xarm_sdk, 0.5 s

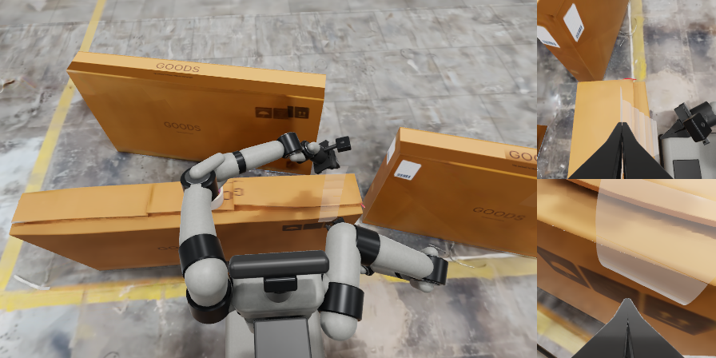R 321 -240 697, 79 40 -47, 45 -89 1, 0. L 426 -242 990, -1 -70 -71, -100 2 -1, 0. Camera -169 24 1924, 51 -3 -86, -6 -100 -1
right.set_servo_cartesian([320.7, -239.9, 697.2, 179.0, -62.2, 27.7])
right.set_gripper_position(0)
left.set_servo_cartesian([425.6, -242.0, 990.5, -179.6, -44.8, -91.2])
left.set_gripper_position(3)

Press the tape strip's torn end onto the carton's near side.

right.set_servo_cartesian([334.7, -240.3, 697.0, 179.6, -62.2, 27.0])
left.set_servo_cartesian([425.3, -241.1, 988.7, -180.7, -44.7, -89.9])
left.set_gripper_position(0)
